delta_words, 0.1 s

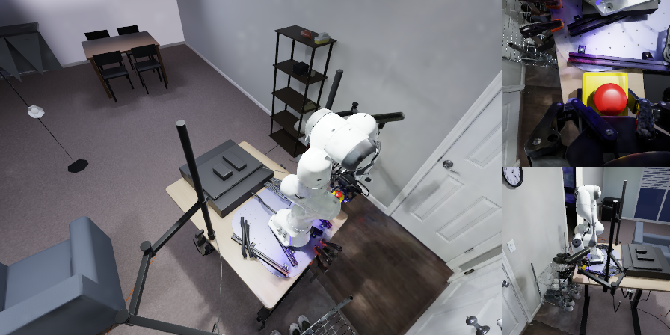R 461 996 693, -26 95 -18, -60 -2 80, 69. Camera 1141, 0 73 68, 100 0 0

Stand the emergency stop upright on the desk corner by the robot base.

R right 20 down 55 away 3 tipnear 3 ccw 1 tipleft 2 close 40
